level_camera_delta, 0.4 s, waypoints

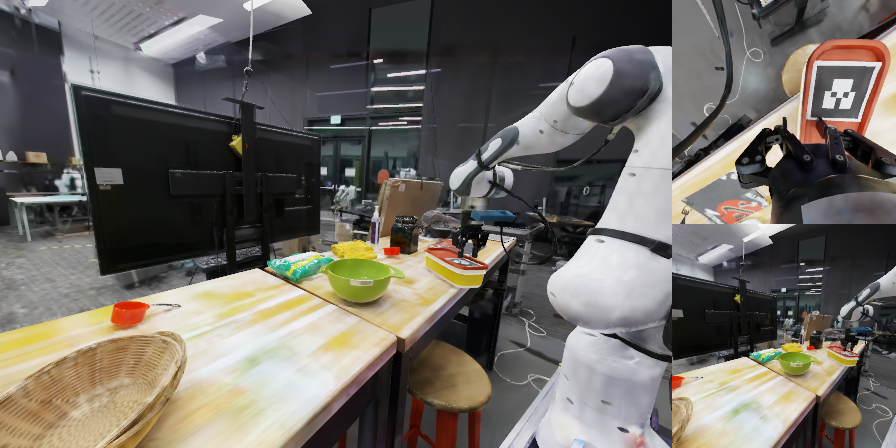R 496 258 872, 1 100 0, -99 1 -17, 56. Camera 341, 1 17 98, 100 -3 0

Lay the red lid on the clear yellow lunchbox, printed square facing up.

R498452502500502501533
